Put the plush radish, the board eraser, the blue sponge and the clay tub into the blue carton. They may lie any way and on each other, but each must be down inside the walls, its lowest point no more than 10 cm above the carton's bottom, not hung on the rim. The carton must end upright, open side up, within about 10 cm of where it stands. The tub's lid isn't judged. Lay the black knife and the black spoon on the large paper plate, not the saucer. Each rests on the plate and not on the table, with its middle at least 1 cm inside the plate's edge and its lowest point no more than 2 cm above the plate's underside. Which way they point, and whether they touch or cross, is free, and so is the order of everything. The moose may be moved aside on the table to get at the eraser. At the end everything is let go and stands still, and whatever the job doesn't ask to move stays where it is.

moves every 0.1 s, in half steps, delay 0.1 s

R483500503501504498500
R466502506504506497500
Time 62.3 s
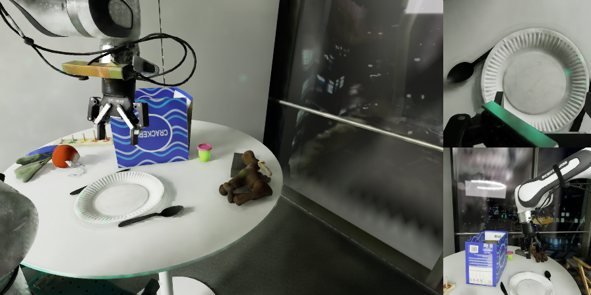C526 R440569382493596474403499523087e421465288

R430520511511518492472
R399540515517526488472
R374562517524538483475
R362574513529546481484
R367574509531548482494
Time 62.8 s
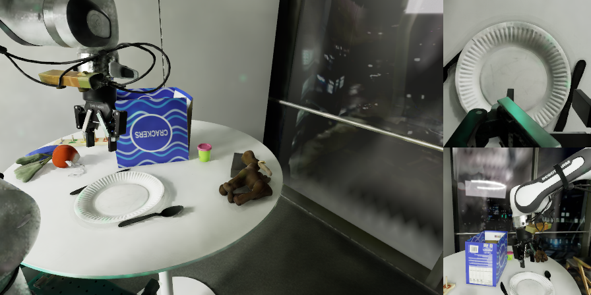C526 R422577386496598483408503538059e418465287

R378570505530546484500
R403554504524536487500
R420542505520528492500
R453524506512518497500
R475512506509512500500
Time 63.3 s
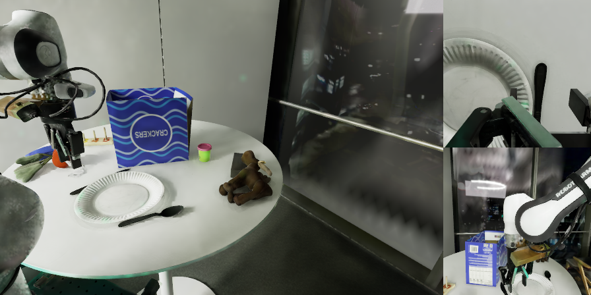C526 R402587387503600496418504556060e415465285

R491506505506508501500
R494504504504506502500
R495504502
R495502502
R495502502
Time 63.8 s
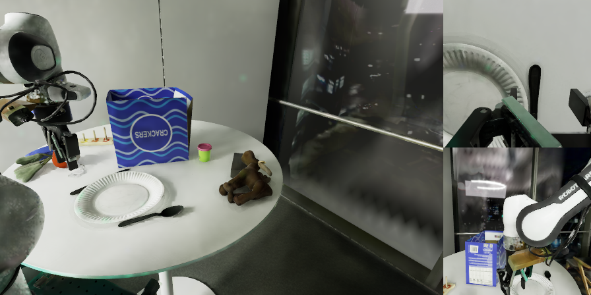C526 R402588388502600498419503559060e414466285

R496502500
hold
hold
hold
hold
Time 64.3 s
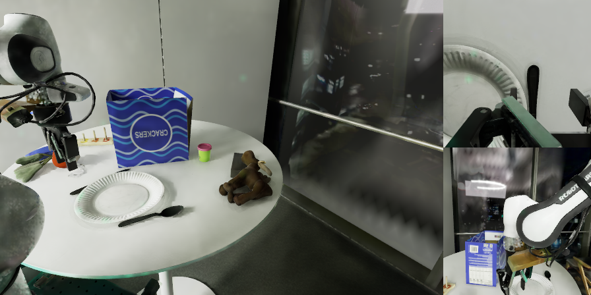C526 R401588388502600498420502560060e414466285

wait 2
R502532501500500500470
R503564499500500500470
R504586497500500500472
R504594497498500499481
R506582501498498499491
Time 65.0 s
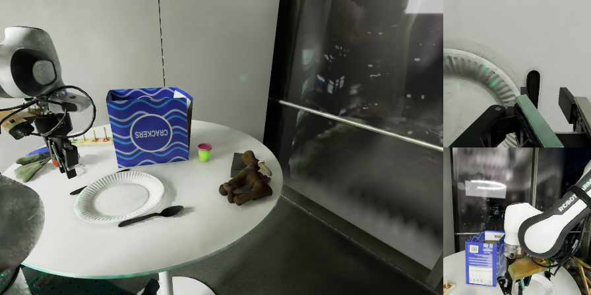C526 R400597387501600500420501560030e415465290

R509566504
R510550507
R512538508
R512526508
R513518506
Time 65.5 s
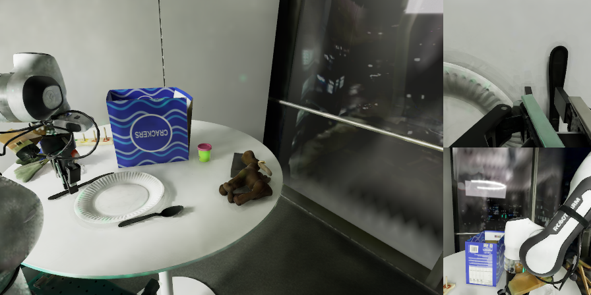C526 R400607387500600499420501559030e416465300

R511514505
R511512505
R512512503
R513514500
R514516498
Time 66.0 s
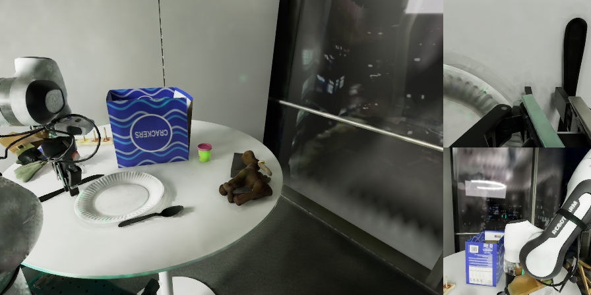C526 R400608387501600500420501559030e417465302

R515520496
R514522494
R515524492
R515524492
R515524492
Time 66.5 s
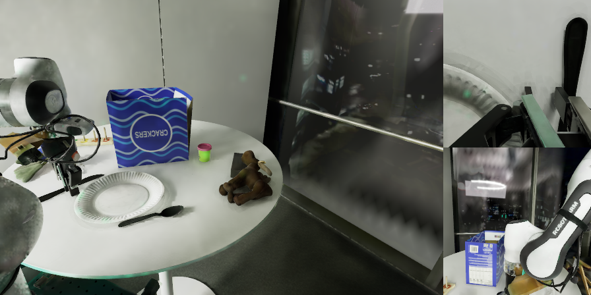C526 R400608387501600500420500559030e417465302

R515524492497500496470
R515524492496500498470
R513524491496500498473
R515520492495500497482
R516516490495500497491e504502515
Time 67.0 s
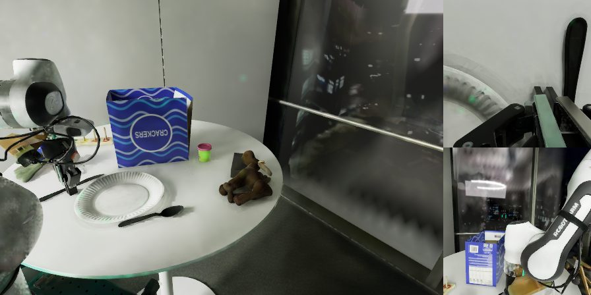C526 R400609388501600501420500560004e417465302

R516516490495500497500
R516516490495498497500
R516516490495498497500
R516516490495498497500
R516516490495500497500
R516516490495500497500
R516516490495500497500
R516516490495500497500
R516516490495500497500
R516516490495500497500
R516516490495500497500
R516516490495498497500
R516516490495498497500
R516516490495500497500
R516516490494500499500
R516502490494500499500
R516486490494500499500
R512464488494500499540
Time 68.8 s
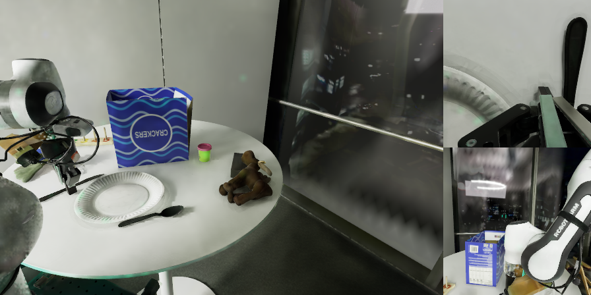C526 R400609388501600501420500560000e417465302

R510444489494500499540
R485424499496500498539
R461412508498498499530
R442422510498496499522
R432438507498498499513
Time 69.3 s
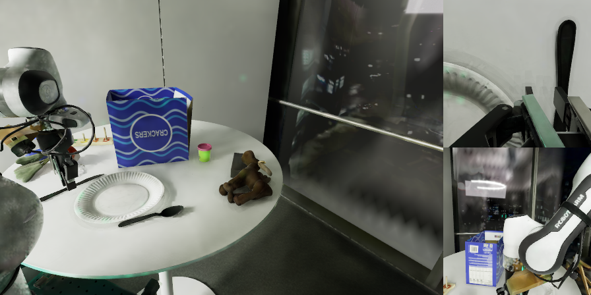C526 R398602388502600500421501561032e415465297

R450460502496500500505
R470474499
R487480498
R492482498
R492482498
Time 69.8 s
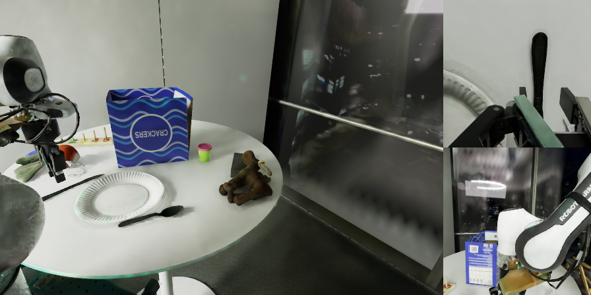C526 R391598388502600501420501560041e414465294

R494484499
R497488501
R501494498
R503498499
R504500497
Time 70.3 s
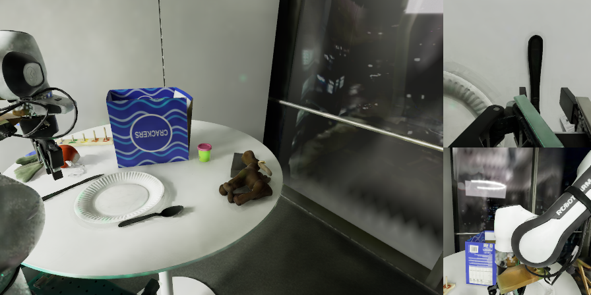C526 R390596388502600498421502561041e414465294

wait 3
R504524497503498499492
R506548496501498498492
R506562496503498499494
R504568502
R502562505
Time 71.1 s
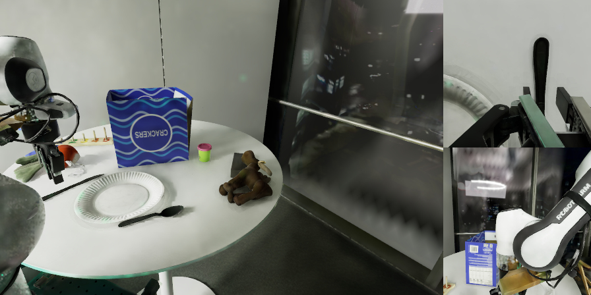C526 R391601387502600497420503560033e415465297

R500554509
R499542511
R501534512
R501528512
R501524512
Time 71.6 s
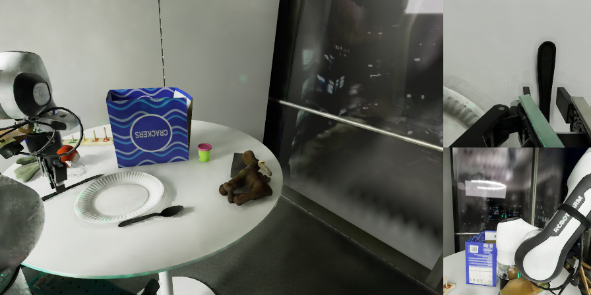C526 R391607387501600497420503560034e416465302

R502524510
R501524507
R502524505
R503524504
R503524504
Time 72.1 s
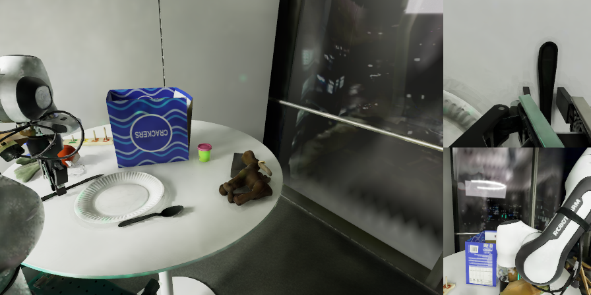C526 R391608386502600497420503560034e416465304

R503524504
R503522504
R502520505
R502520505504500500466
R502520505504500500466
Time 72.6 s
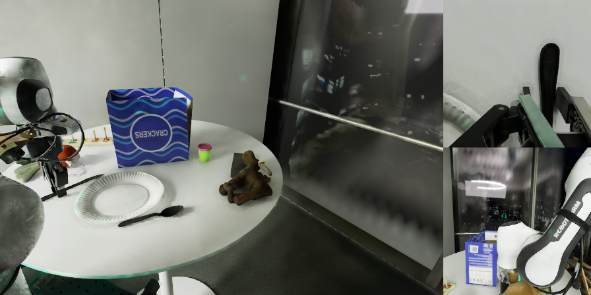C526 R391609386502600497420503560031e416465304

R503520504503500499469
R504520502503500499478
R504520500503502499480
R504520500503502499480
R504520500503502499480
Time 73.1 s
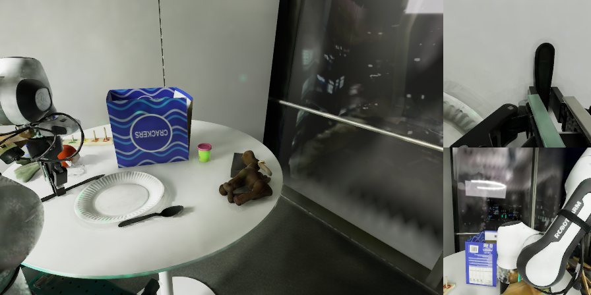C526 R391609387502600498420503560020e416465304

R504520500
R504520500
R504520500
R504520500
R504520500
R504520500
R504520500
R504520500
R504520500
R504520500
R504520500
R504520500
R503500504
R502478510
R514454509502504501490
R527432509500506500490
R568420497499516502490
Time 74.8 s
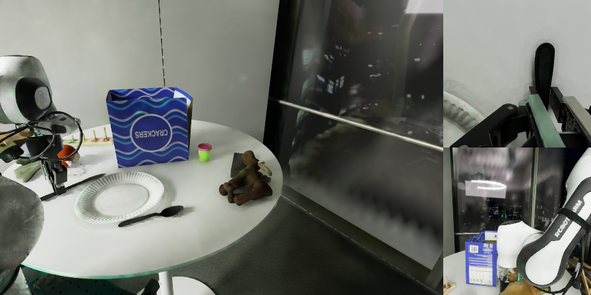C526 R392606387502600498422503562020e416465301

R603418485498522504490
R634432472497528505490
R653450461497532505490
R636480457498528504490
R616502459498522504490
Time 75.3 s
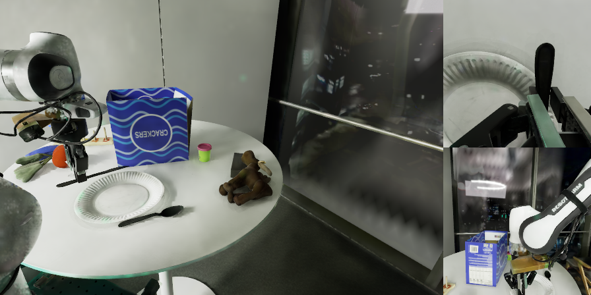C526 R415595384499600496435503576020e416465289

R571528468498512504490
R538546481
R514550494
R505552503
R503538508
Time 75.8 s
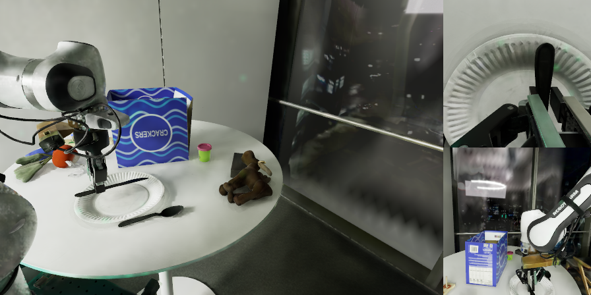C526 R424601379498600494440503580020e416465288

R502524510
R502512510
R504506511
R504504511504498500515
R504504511504498500515
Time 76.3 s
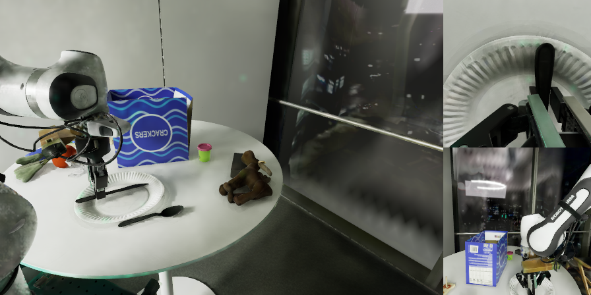C526 R424604379497600494440503580020e417465292

R503504508503498499515
R503504504502498501508
hold
hold
hold
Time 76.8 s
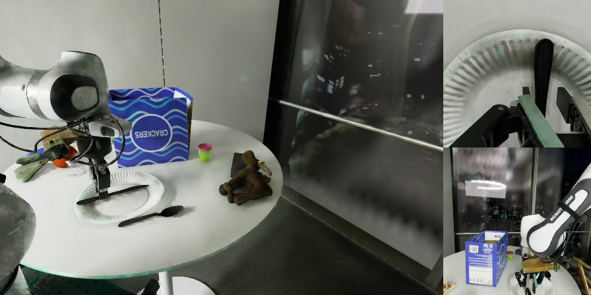C526 R425604380497600495439502579035e417465292

hold
hold
hold
hold
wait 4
R501470498501500498525
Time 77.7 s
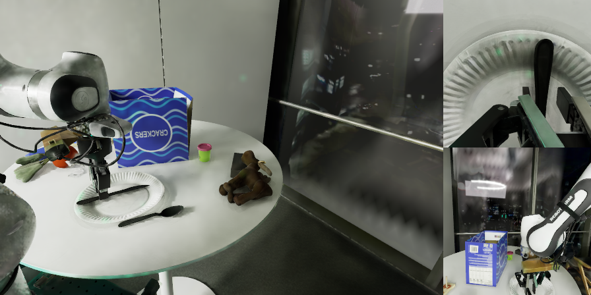C526 R425605380497600495439502580035e417465291

R503442499501502498525
R534418490501506498523
R565402481499510497514
R609406468501518498506
R639416461502524496500
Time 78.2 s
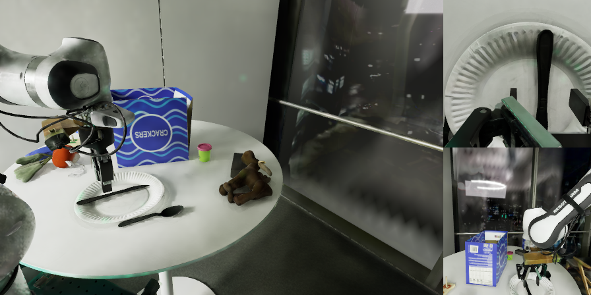C526 R431594380497600498443500582060e414466284

R659434453500526496500
R664452446500528496500
R657470447499526497500
R647484449497522496500
R621496457496516498500
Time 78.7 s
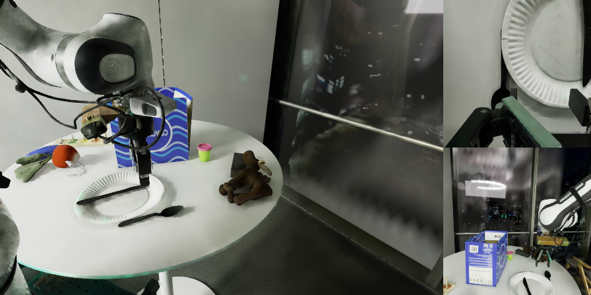C526 R461586373499600502459498591060e411467277

R602502469496512498500
R567504486496506498500
R542504496
R525500503
R518498504
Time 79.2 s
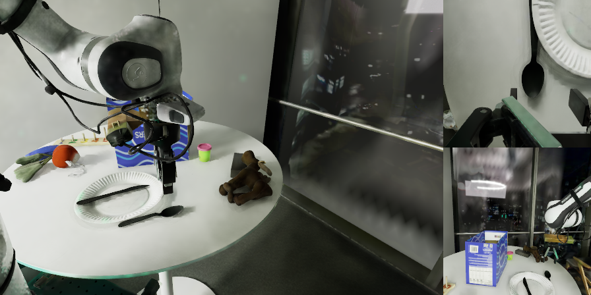C526 R471587368499600502464498593060e412467280

R518496504
R514498503
R509498500
hold
hold
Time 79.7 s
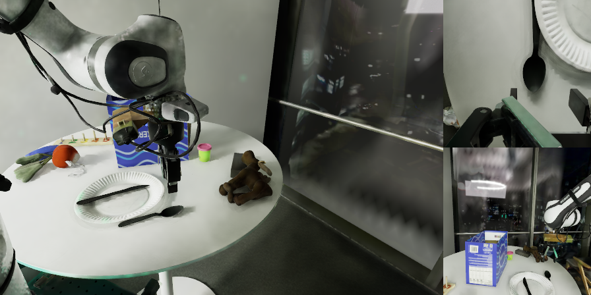C526 R474587369500600501463499593060e414466281

R497498496
R495498496
R495498496
R495498497
R495498497
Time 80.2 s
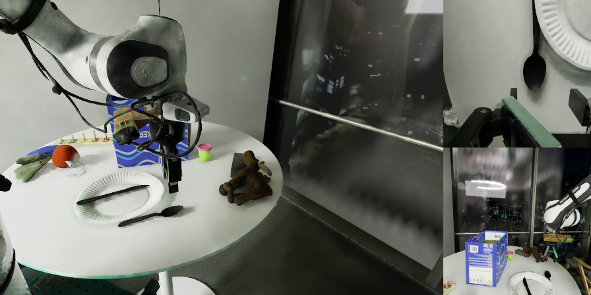C526 R474587369500600501463499593060e414466282

R496498498
R496498498
hold
hold
hold
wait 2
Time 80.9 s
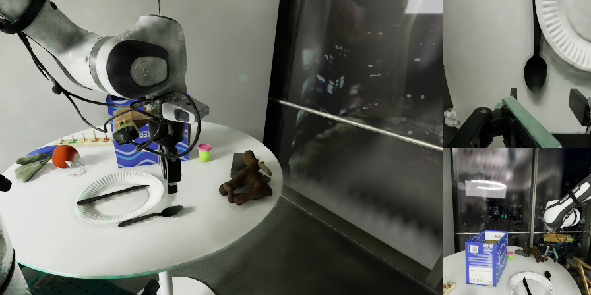C526 R474587369500600500463500593060e414466281

hold
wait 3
R498532499500500500492
R497560501500500500492
R496588503500500500494
R499606506
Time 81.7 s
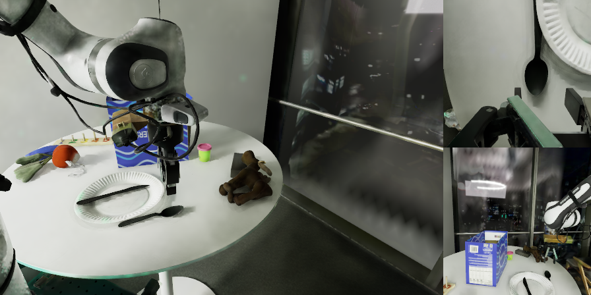C526 R473589368500600500463500593052e415466283

R501602507
R503590508
R505572509
R506558510
R506540510
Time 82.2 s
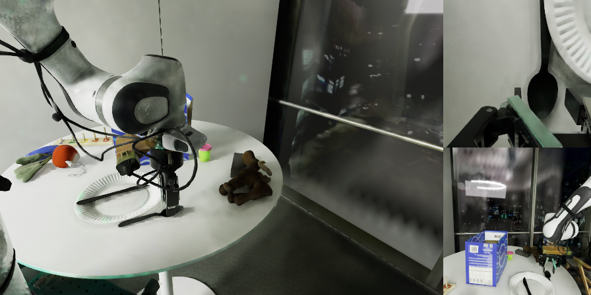C526 R472604368499600499463500593052e422464292

R505528507
R505518507
R505512507
R505510507504502497460
R505510507504502497460
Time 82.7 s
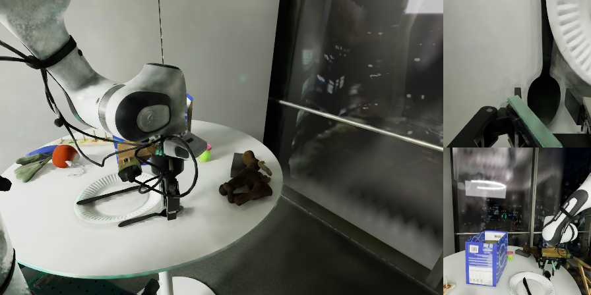C526 R473607369499600499463500593049e424464296

R505510503504500497460
R503508499501500498460
R502508496501500498464
R502508496500500500464
R502508496500500500464
